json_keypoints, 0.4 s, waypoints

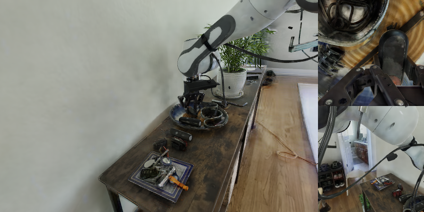R 686 -283 33, 0 0 -100, 64 77 0, 41. Camera 371 422 437, 54 -73 -43, -82 -56 -8
{"arm": {"points": [686.4, -283.1, 152.6, 666.8, -306.1, 32.5, 705.7, -259.1, 32.6]}}

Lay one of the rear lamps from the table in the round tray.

{"arm": {"points": [685.9, -282.8, 152.2, 676.7, -292.4, 32.2, 693.7, -271.9, 32.2]}}
